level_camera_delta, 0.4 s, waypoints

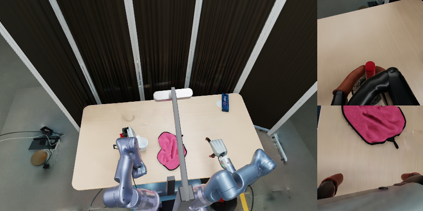R 299 1215 496, -45 86 25, -16 -35 92, 95, tips -9 76 138, -12 158 142, -21 86 87, -36 86 75, -51 88 65. L -284 1180 575, -68 71 17, 23 -1 97, 12, tips 22 95 109, 45 111 134, 39 78 83, 51 81 67, 66 79 55. Camera 1397, -2 82 57, 100 3 0

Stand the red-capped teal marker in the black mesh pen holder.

R500500500500500500504t500501500i500499500 L499566497499501501488t500500501r500500500
